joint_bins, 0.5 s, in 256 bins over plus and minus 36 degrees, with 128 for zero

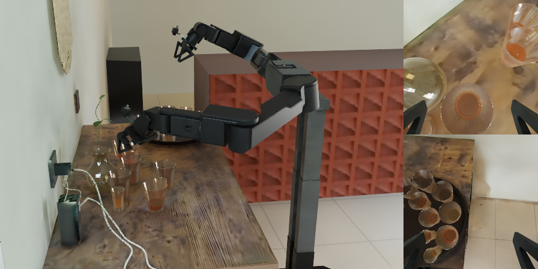R joints -126 85 99 -107 -94 -15 76, 401 -441 309, 64 9 -77, 14 -99 0, 98. L joints 82 -46 -80 73 84 -16 -51, 605 232 133, 48 -45 -75, -68 -74 0, 93. Camera 506 1788 737, -9 -94 -34, -100 10 0

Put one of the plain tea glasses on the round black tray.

128 128 128 128 128 128 128 254 120 129 125 124 122 126 138 237
